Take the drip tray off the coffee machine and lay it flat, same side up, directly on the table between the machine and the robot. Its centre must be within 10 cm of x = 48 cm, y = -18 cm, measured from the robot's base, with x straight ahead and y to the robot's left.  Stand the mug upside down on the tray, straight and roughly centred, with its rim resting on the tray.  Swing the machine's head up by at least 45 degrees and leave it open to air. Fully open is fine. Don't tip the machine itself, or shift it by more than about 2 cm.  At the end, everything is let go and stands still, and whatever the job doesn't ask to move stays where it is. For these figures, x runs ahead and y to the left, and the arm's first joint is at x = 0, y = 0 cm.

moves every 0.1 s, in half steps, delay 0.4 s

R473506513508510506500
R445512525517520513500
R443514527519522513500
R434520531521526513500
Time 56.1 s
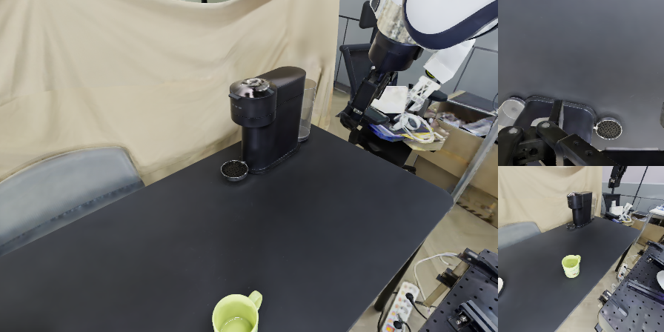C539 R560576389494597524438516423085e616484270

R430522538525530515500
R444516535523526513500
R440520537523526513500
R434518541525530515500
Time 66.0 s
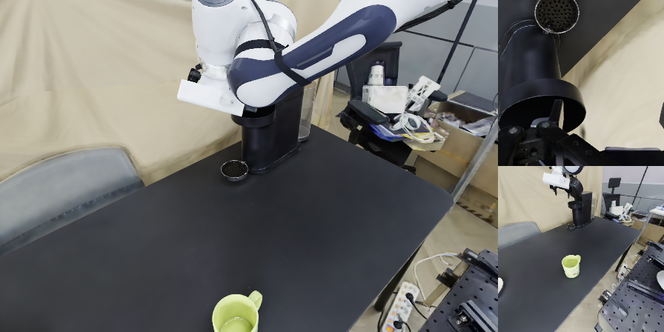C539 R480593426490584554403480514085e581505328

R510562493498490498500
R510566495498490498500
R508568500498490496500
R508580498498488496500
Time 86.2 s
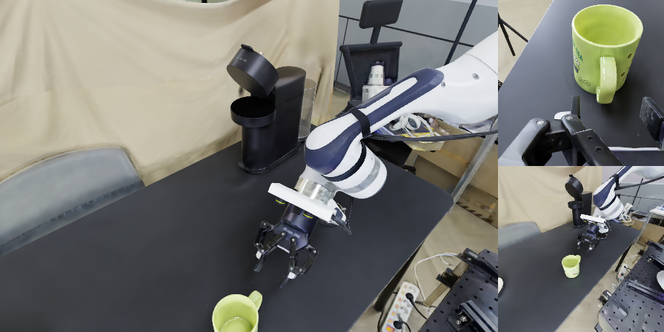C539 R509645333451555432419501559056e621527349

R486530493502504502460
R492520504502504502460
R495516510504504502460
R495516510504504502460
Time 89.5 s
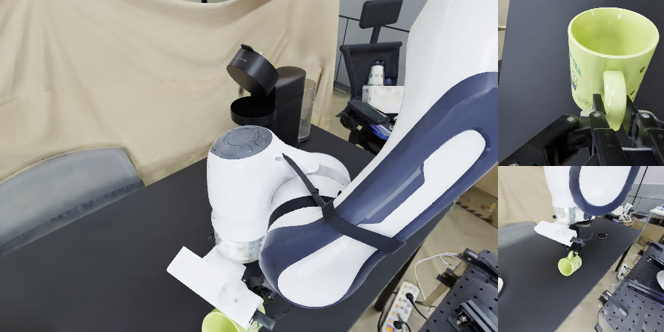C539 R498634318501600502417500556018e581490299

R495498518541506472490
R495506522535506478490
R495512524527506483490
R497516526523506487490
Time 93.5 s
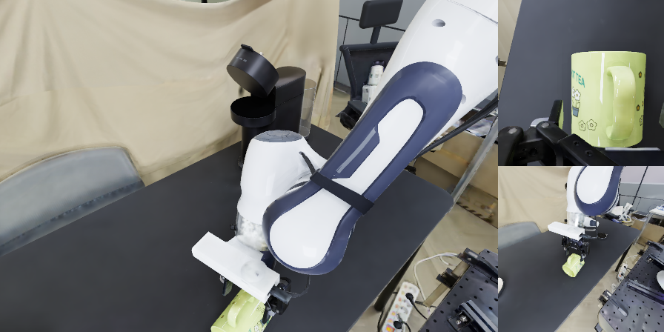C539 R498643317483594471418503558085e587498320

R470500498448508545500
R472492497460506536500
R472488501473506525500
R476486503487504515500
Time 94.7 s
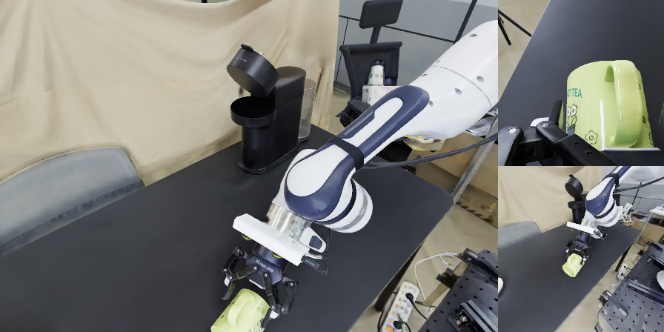C539 R496647315455564438419500559085e611528351

R504500500
R504500500
R504500498
R504500498
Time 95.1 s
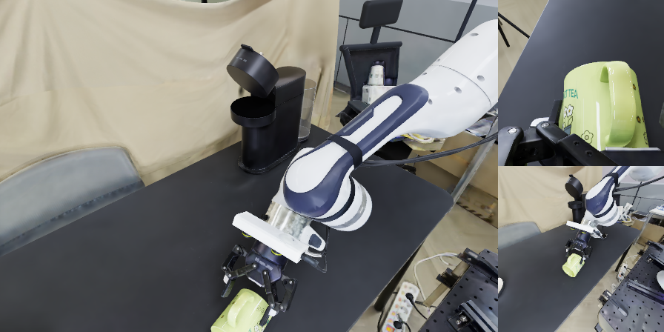C539 R495646316455564438419500559085e611527351

R504500498
R504500498
R504502498
hold
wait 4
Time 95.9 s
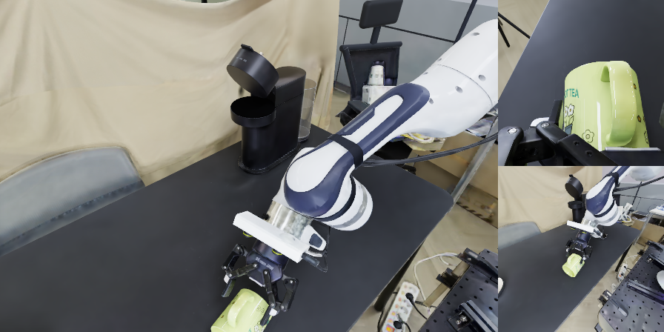C539 R496646316455564438419500559085e611527351

hold
hold
R509512514500498500500
R519524525500494500500
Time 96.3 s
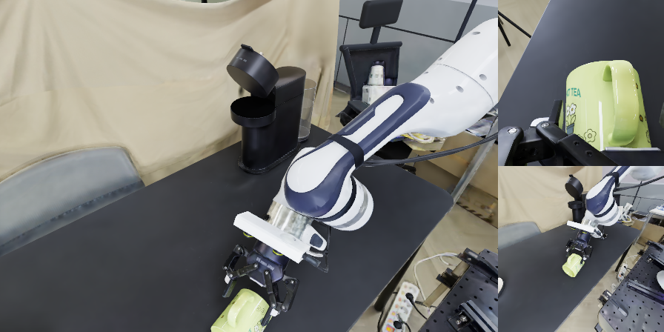C539 R496646316455564438419500559085e611527351

R519536523500494500500
R515542521
R507544514
R498546506
R492546500
R488548499
R488546497
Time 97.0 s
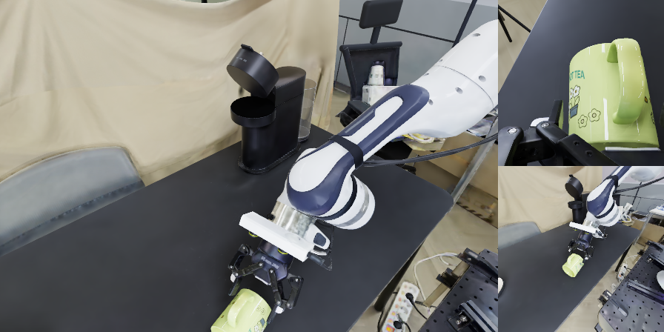C539 R499649318456565438419500558085e612527351

R488544497
R488538499
R488532499
R488526499500498504476
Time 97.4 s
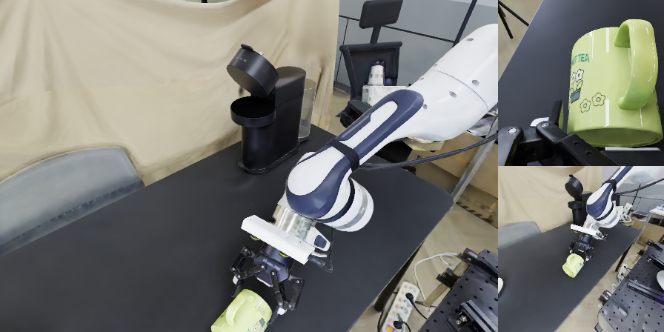C539 R500653319457565438418501558085e610529352

R488524499500498504476
R488524499500498502478
R488522499500498502478
R488524501500498502478
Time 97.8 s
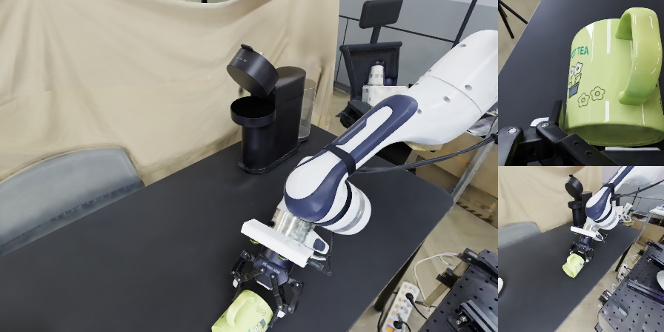C539 R500655319457565437418501557084e610530352

R488524501
R488524501
R488524501
R488522501
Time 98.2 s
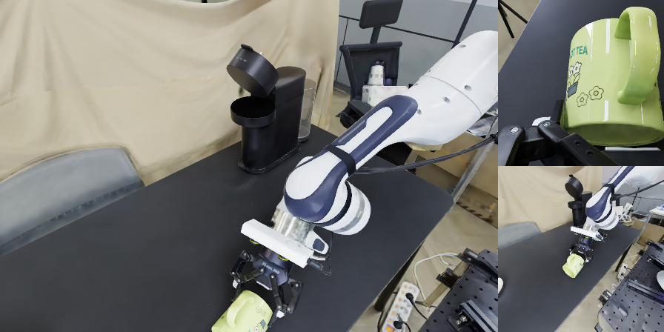C539 R500655319457565437418500557083e609529352

R490510501
R490496501
R505470520512500493490
R520442541525500483490
R537430560537500476490e479356409
R556426569543500470490
R563442555538498468490
R571452554536498468490
R575458558534500468490
R569462557533502470490
R571464562533502470490
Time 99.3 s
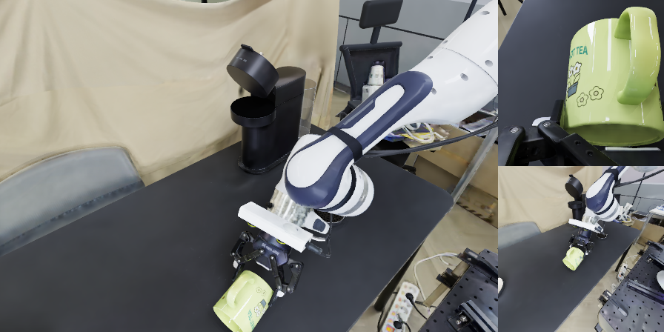C539 R501647328461575447418497557083e608518345

R574464568535502470490
R572468568533500472490
R574470572535500472490
R576472576535500470490e465450404
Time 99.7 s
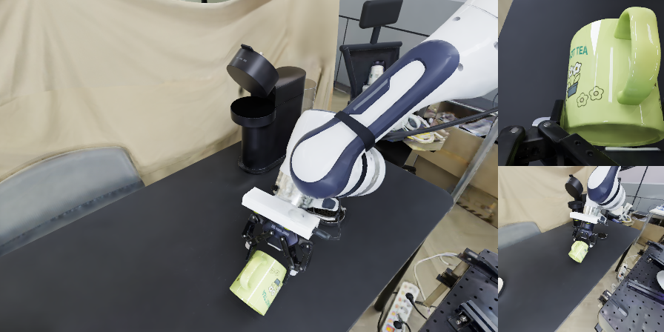C539 R509642336471587460417498556083e604503331

R574476576535502472490
R574480580535502472490
R572480582537502472490
R568482579535502472490
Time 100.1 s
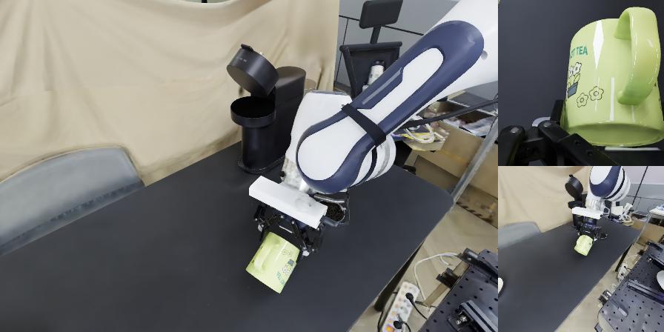C539 R517638346480595474417498556083e601495320

R566486581535502474490
R564488581535502474490
R558490577535502476490
R556494581535502478490
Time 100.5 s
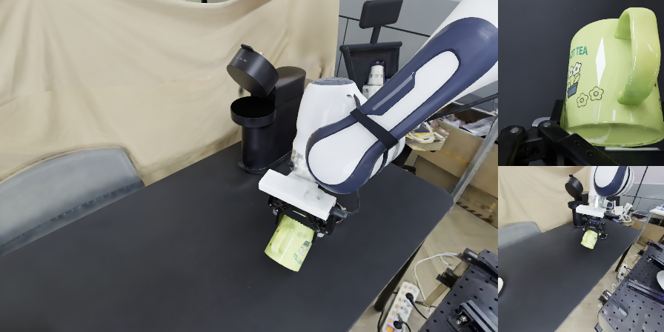C539 R527636358492599490417499556083e598491311

R552494583535502478490
R546496578533502480490
R546500580533502480490
R548506582535500476490
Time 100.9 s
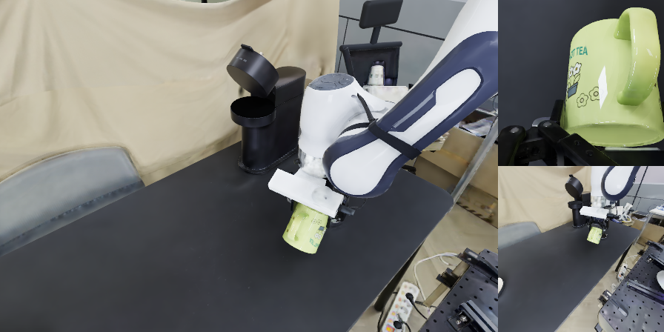C539 R537636369505600506417501556083e596490309

R540510570531500480490
R533518566529502480490
R527524563527502483490
R523526559525500483490
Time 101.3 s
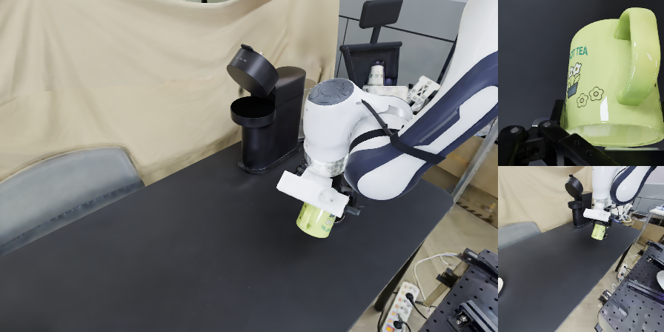C539 R546635380516596523417500556083e596490310

R514524547519500487490e478524539
R512524541517500489490e478522535
R508522536517500489490
R508520532515498489490
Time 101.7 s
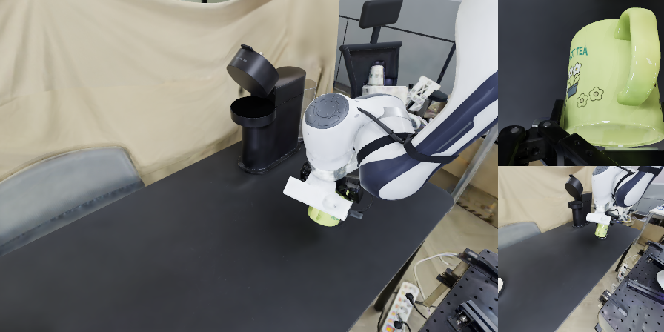C539 R553636389526589537417500556083e595492312

R505520528514498491490
R505520526512498491490
R505520524512498491490
R505520524512498491490
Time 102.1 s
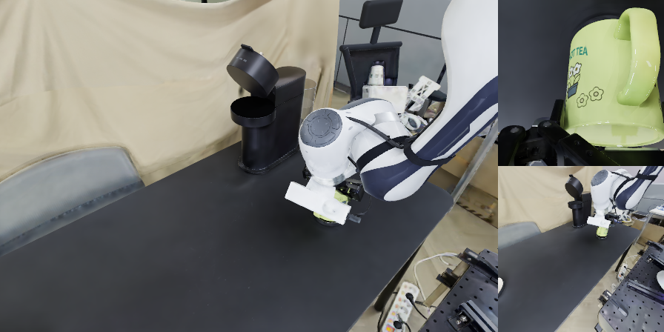C539 R557638394531584545418500557083e593494316

R503520522510498493490
R501518516508498496490
R499516512
R497514510
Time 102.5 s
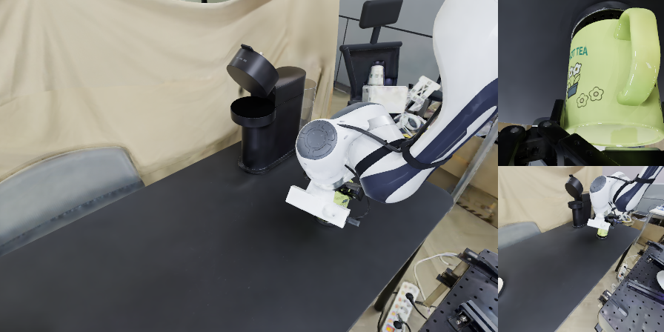C539 R558639396534580550418500557083e592495318

R494512508
R494512508
R496512506
R498510504
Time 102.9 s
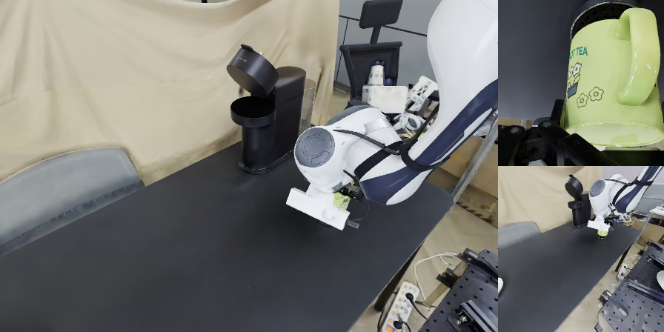C539 R559639398536578552418500557083e591496319

R498506502
hold
hold
hold
